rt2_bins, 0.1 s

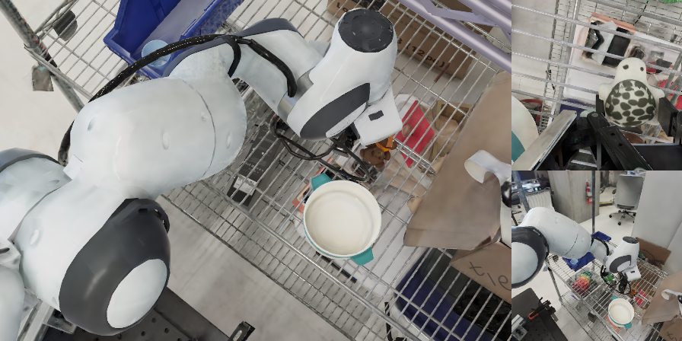R 742 -44 14, 1 -10 -100, 95 31 -2, 52. Camera 352 -157 1075, 21 18 -96, 65 -76 0

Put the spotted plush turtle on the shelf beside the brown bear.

0 128 128 128 128 128 128 221
